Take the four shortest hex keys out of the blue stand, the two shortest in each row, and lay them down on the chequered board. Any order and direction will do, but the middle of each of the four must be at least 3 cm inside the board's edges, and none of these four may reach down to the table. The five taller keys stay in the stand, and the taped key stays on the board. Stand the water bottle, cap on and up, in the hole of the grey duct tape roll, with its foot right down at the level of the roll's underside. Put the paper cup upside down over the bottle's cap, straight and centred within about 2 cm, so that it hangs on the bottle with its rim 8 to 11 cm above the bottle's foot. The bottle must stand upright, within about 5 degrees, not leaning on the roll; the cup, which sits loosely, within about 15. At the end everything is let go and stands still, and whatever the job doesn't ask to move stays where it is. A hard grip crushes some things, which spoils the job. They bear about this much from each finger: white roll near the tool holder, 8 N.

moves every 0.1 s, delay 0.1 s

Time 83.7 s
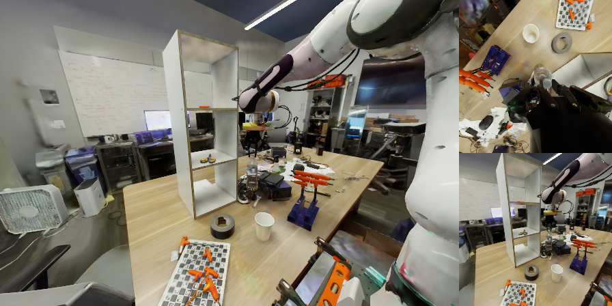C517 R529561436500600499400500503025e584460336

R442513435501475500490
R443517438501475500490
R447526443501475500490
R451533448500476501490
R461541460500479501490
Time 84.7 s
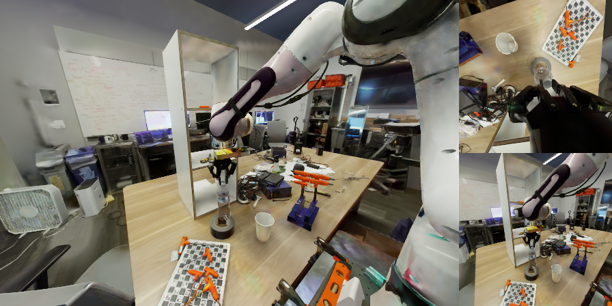C517 R493583404501600500408501461025e573462334

R499499498500496501490
R499496499500496501490
R500496498500496501490
R500497498499496501490
R500497498499497501490
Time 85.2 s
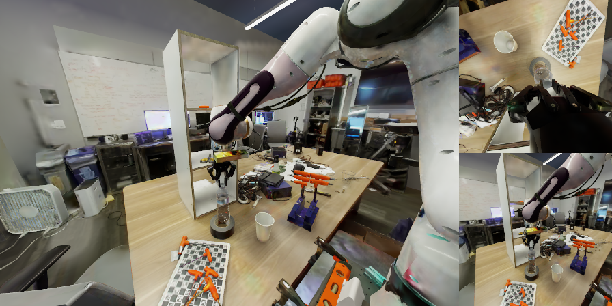C517 R493585404501600500409501459025e572463335

R500497498
R501497498
R501497499
R501497499
R501498498
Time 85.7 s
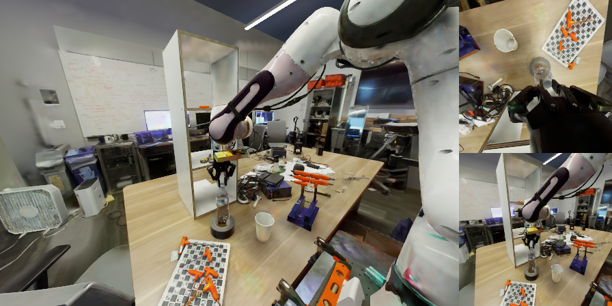C517 R492585404500600500410500457025e572463335

R501498497
R500499497
R501499497
R501500497
R502500498
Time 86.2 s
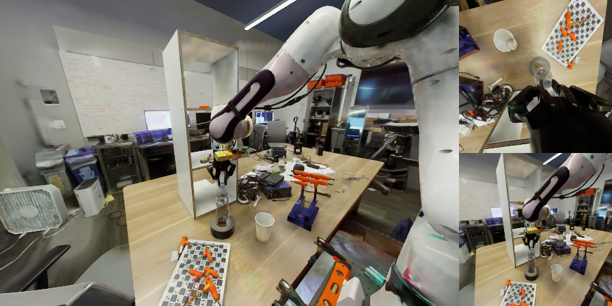C517 R492584404500600500410500457025e573463335

R502501498
R502500498
R501500499
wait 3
R499502503
R498503507501500499490
R498506507
R498508506502500500490
R498514506
R498519506
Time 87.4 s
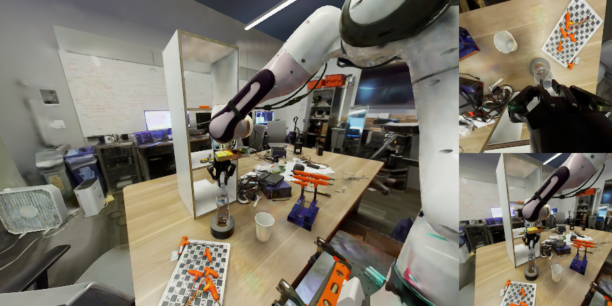C517 R493584403500600499410500457025e573463335

R498526506
R496531507
R495535508
R494537509
R493535510
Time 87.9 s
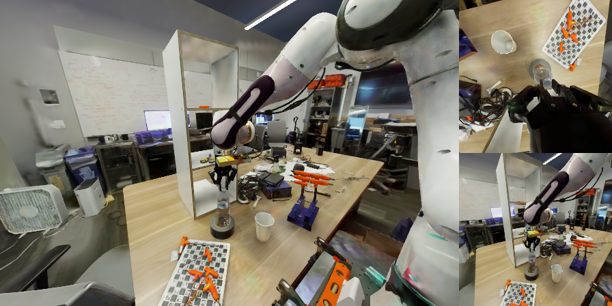C517 R494590402499600499410499457025e572464336

R494532510503500499490
R495526508502500498490
R496520506
R495515506
R495512507
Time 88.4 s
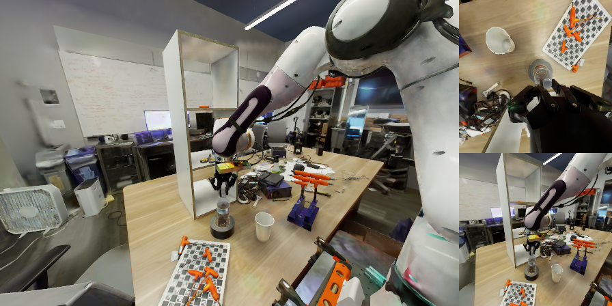C517 R494597402499600498410498457025e570467339

R495511507
R495511508
R495511508
R495510507
R495508506
R495504506
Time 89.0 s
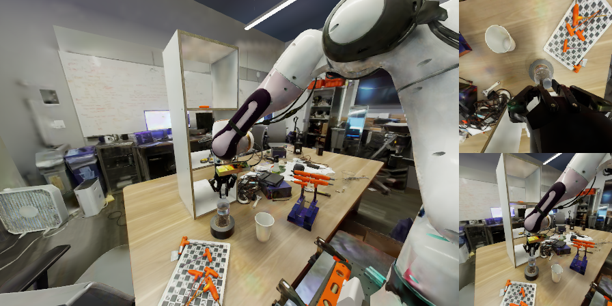C517 R493599403500600500410500457025e569468340

R496500505
R498498503
R499497501
R501498499
R501498499
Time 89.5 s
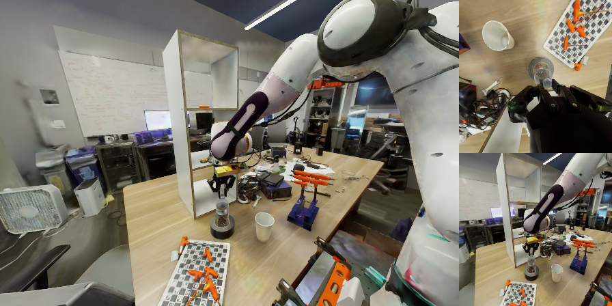C517 R492600405500600500410500457025e568469341

R502498498
R502498498
R502499498
R502499498
R502499498
R502499498
R502498498
R501498498
R501498499
R501498499
R501498499
R501498499
R501499499
R501500499
R501501499499500500540
R501501499499500500540
R500501499500500500540
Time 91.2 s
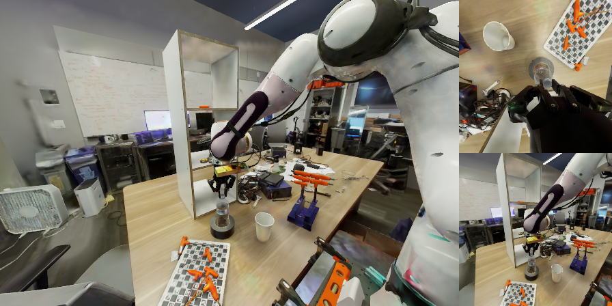C517 R492600404501600500410501457028e568469341

R500501499500500501540
R500494499500500501539
R500486499500500501528
R503470496499496498517
R508456491497493495506
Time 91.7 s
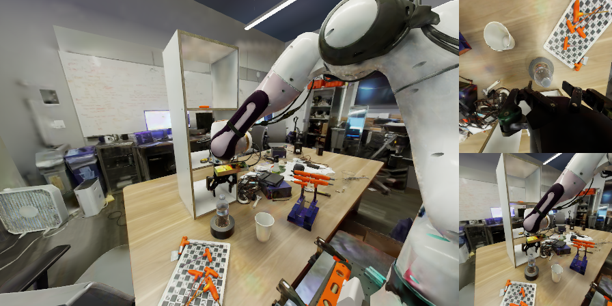C517 R492599404501600500410501457078e569468340

R515452484495485489500
R520453479493478484500
R524467476492473479500
R525482476492470476500
R523498477493469475500
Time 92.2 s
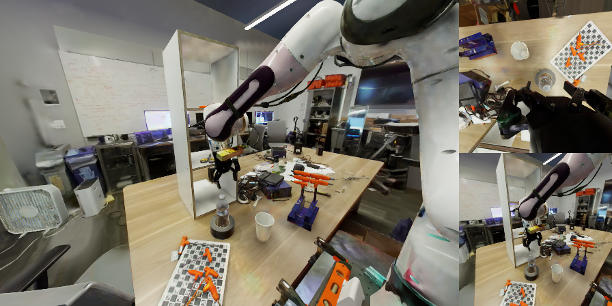C517 R501582396522598496422515439081e571463333

R521509477492468474500
R518518479492468474500
R515525481492468474500
R513533484492468474500
R512537485491467473500
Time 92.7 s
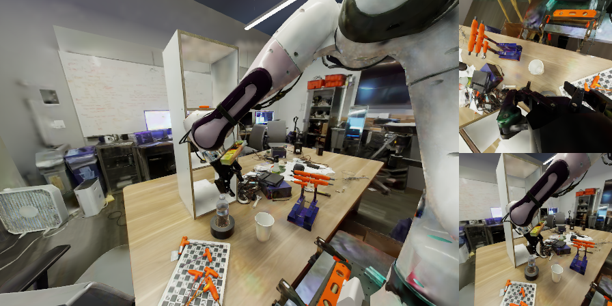C517 R513582386555583506459532415081e566465331

R512543486491467473500
R512547486491467472500
R513552487491467473500
R514556487491467472500
R516562490491467473500
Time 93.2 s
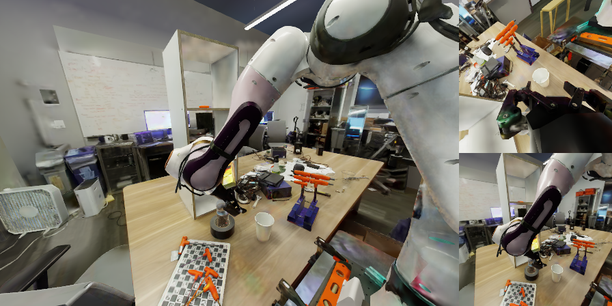C517 R519595381574561528509533406081e554474334

R517566491490467472500
R519572496490467473500
R522575499490467473500
R524575505491470476500
R526574508492473479500
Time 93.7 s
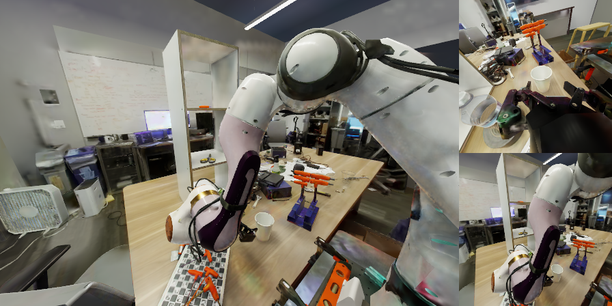C517 R526616380573539557555518418081e541488335

R526565512492478485500
R526557514493483488500
R521542512493488492500
R516531508494491494500
R510521502495494496500
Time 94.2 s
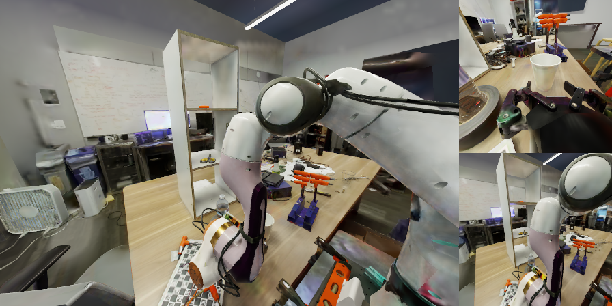C517 R534635385562530572574505433081e534502338

R507514498495496496500
R505512495496497497500
R505511495496498497500
R505511495496498497500
R505511495496498497500
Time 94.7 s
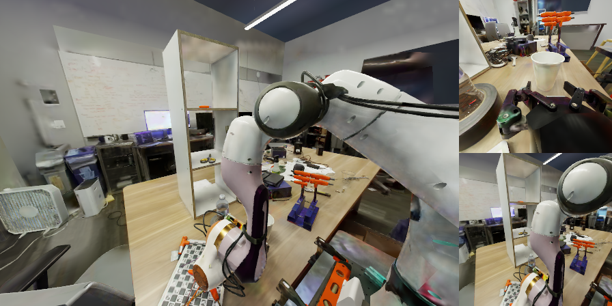C517 R535637387561530573576504435081e534503338

R505510496496498497500
R504508497497499498500
R502505499
hold
hold
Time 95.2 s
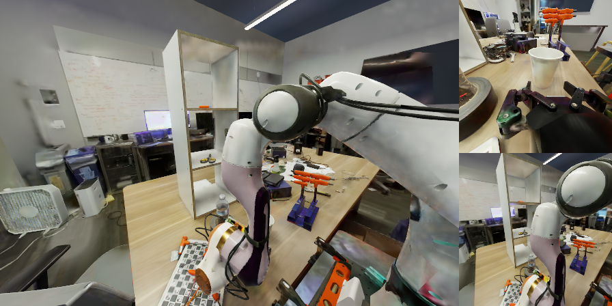C517 R536640385560532573577500436081e533504338

hold
hold
hold
hold
hold
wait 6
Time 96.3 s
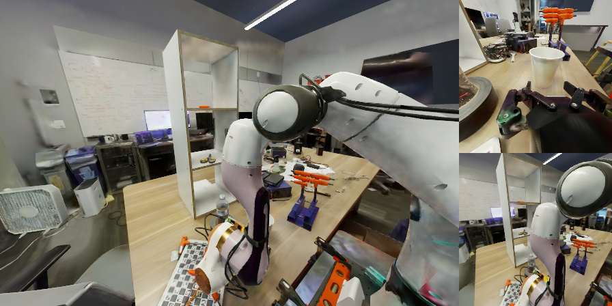C517 R536640385560532573577500436081e533504338

hold
R502500502
R503500504499499500500
R506501509
R508501512
R512501514
R514501515
R516501514
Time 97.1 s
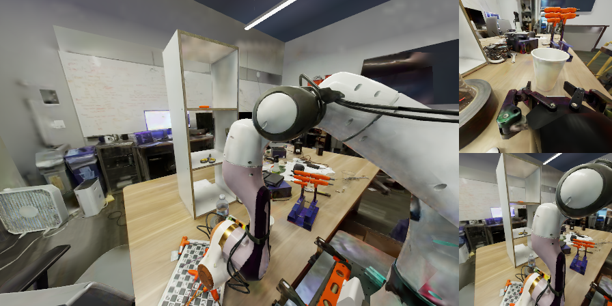C517 R537640389560532574578500437081e533504339

R517500513
R517500512
R517499511
R517499510
R517498510
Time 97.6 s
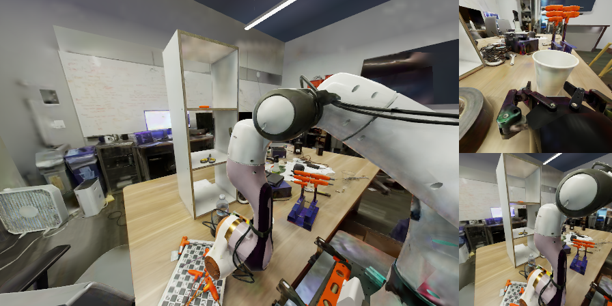C517 R541641396560532573577500437081e535505341

R514498507500500500500
R511497504
R508497500
R506497498
R505498497
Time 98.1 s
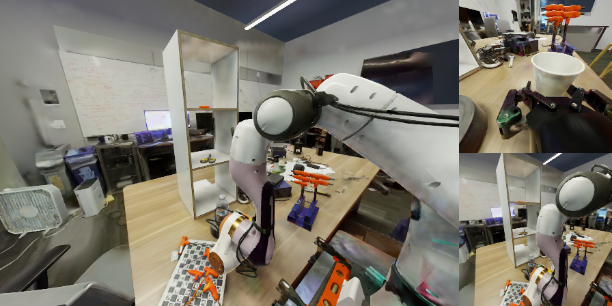C517 R544641399561531573577500436081e536505343

R505498497
R505498497
R505498497
R505497498
R504497498
R502497499
R500497500
hold
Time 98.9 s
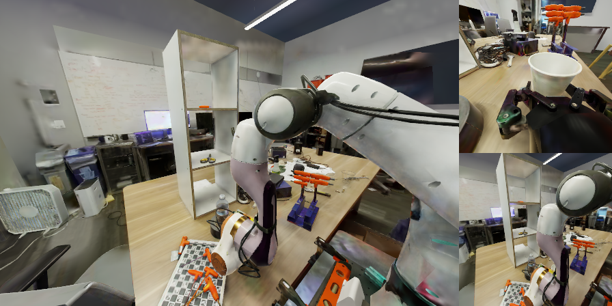C517 R546641398560531573578499437081e536504343

hold
hold
R500502499
R500502499
hold
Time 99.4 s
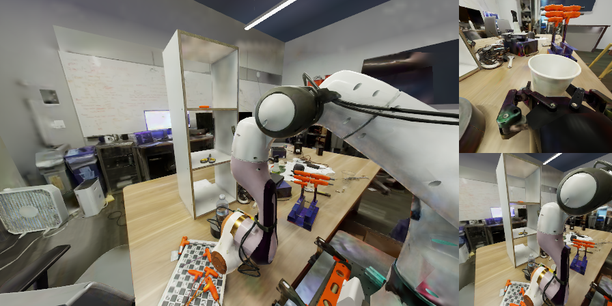C517 R546640398560532573577500437081e537503343

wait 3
R500501500500500500495
R500501500500500500495
R500501500500500500495
hold
hold
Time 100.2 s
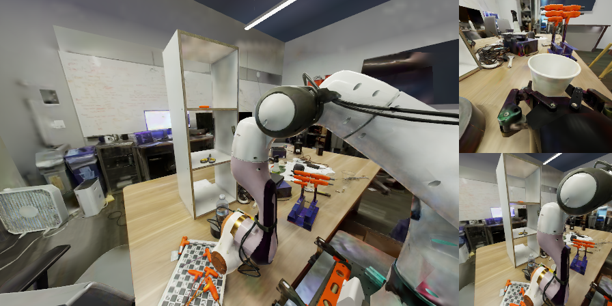C517 R546640398560532573577500437076e537503343

hold
hold
hold
hold
hold
R500501500500500500495
R500501500500500500495
R500501500500500500495
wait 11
R500496500
R500491500
R499475500502501501500
R497460500504501503500
R492440501510502509500
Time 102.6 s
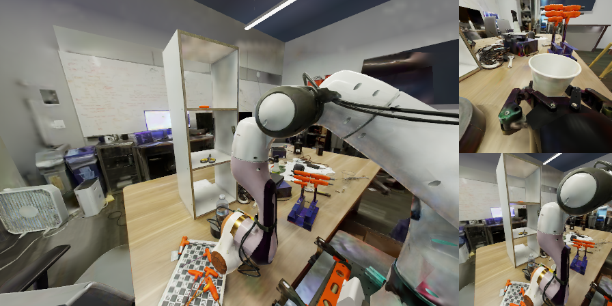C517 R545640398560532573577501437071e537502342

R488423501516503514500
R484416501522503519500
R482416500525503522500
R481422498528503524500
R480429498529503525500
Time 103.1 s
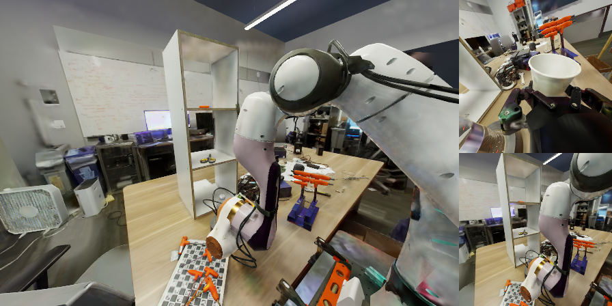C517 R539619401557527578571532437071e542489338

R480435498529503526500
R479438499529503526500
R480440500529502526500
R479441501529502526500
R479442501529502526500
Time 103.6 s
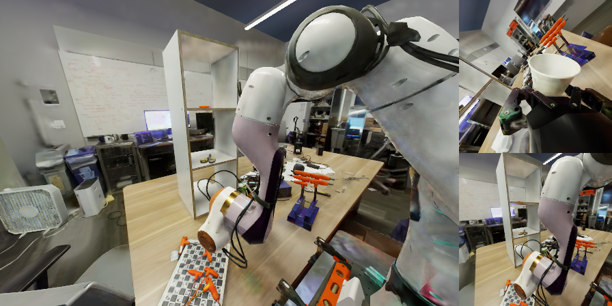C517 R531600402553516583549574455071e544480330

R477443502529502526500
R476443503529502527500
R474444504529502527500
R474446505529502527500
R474447504529502527500
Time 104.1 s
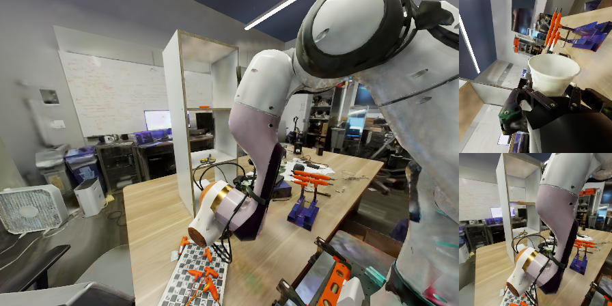C517 R524583403552503585517598486071e545477325

R475449504529502527500
R475451503529502527500
R475453502529502527500
R475456502529502527500
R475460501528502527500
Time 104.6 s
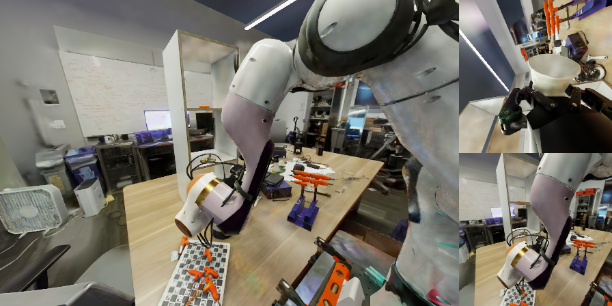C517 R517569405554492584484597519071e544477323

R475464501528502527500
R476471501529503526500
R476475500529504526500
R475483500529504526500
R475490499529505527500
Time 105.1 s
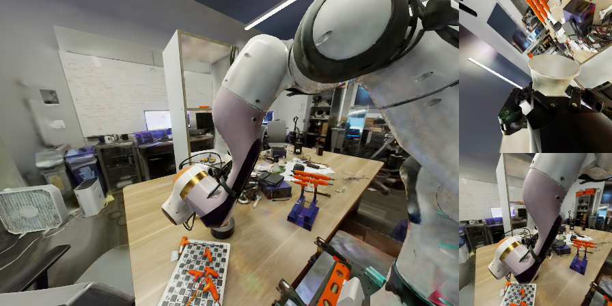C517 R509555407558482579449568552071e541480321

R475501498528506527500
R476511496528507527500
R477527495526507525500
R478539495524507523500
R481548494520507518500
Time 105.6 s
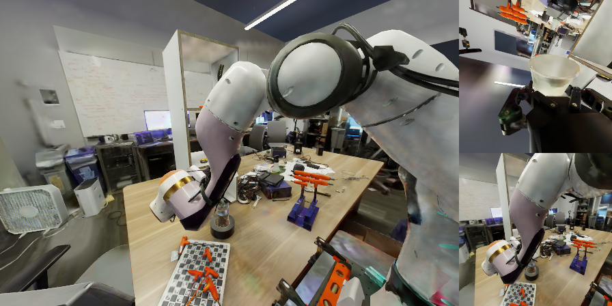C517 R501558410566478572433526570071e532493323

R483552493516507515500
R486543492512507510500
R488532491509507508500
R491516490505506505500
R493504490503505504500
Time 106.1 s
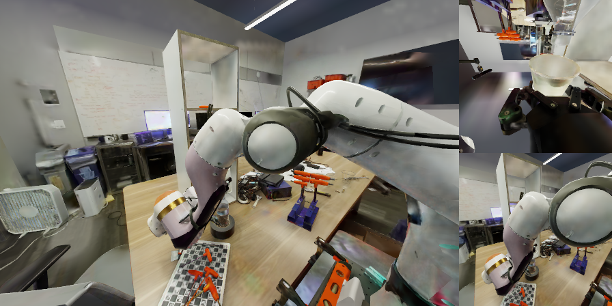C517 R498576411571476566432503573071e525513326

R495497489501505503500
R496494488500505503500
R497494488500505502500
R497495488500504502500
R497496490500503501500
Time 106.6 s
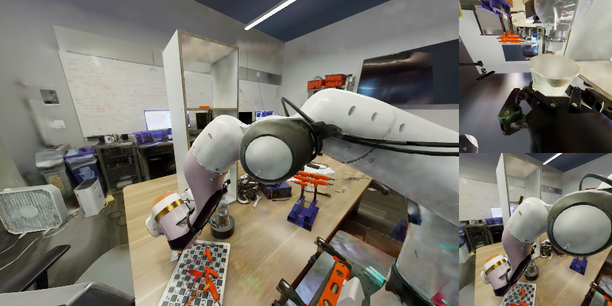C517 R497577411573476564434500575071e524516325

R498498493
R499500497
hold
R502501503
R501501503
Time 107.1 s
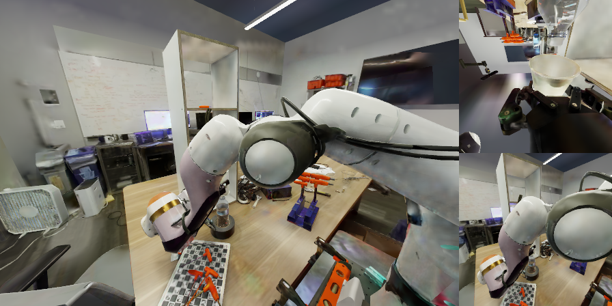C517 R496576408574477563435499576071e523517323

hold
hold
hold
hold
hold
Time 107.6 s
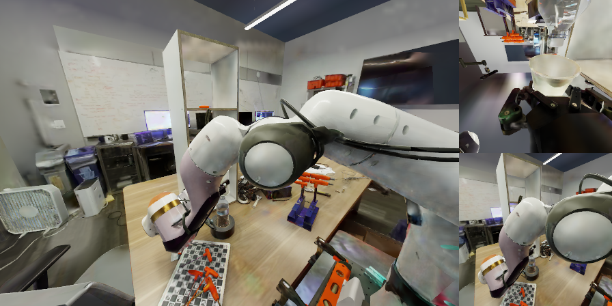C517 R496576408574477563435500576071e523517324

hold
R500504500
R500507500
R500517500
R500527500
R500537500
R499544500
R499546501
R499545501
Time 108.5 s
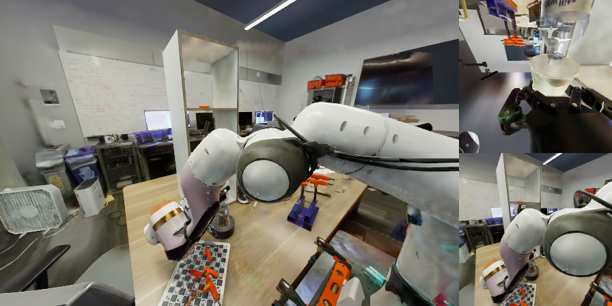C517 R496585408574476563435502576071e522525324

R499539501501500503500
R499534502501501503500
R499529502501501503500
R499526502501501503500
R499523502
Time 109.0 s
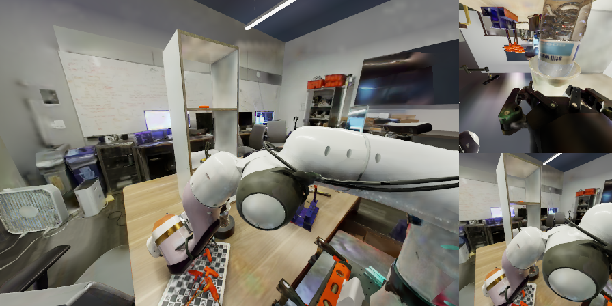C517 R496598408574476563435502576071e522538324

R499522501
R500517501
R500513501
R500507501
R500503501
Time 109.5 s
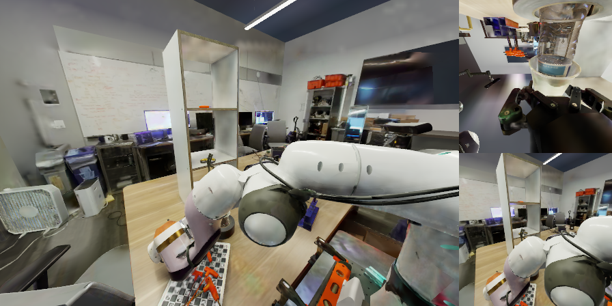C517 R496605408574476563435501576071e523546324

hold
hold
hold
R500500500500500500510
R500500499500499500510
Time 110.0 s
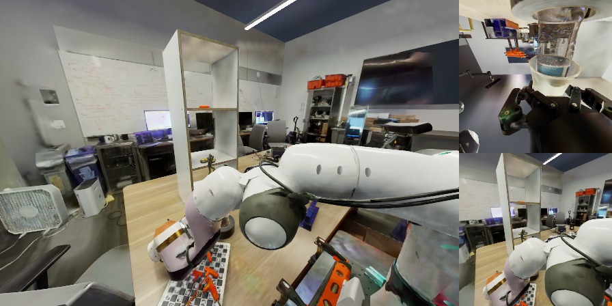C517 R496606409575477562436500577071e524547324

R500500499500499500510
hold
R499499498
R498497497
R495493495
R492489492
R487485488
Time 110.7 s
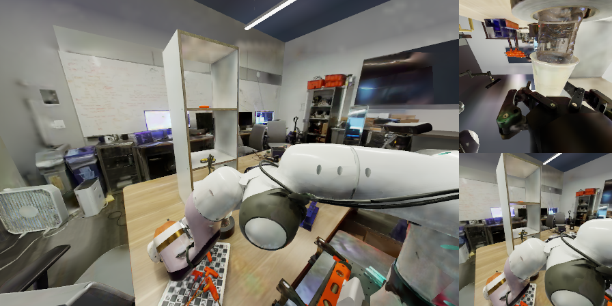C517 R496606408575477562436500577081e523548324

R482481484
R478479482
R475478480
R479482483
R484487487
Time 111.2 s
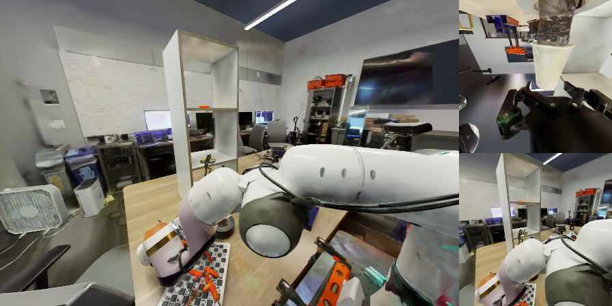C517 R489601402574477563435500576081e523548320

R491493493
R496497498
hold
hold
hold
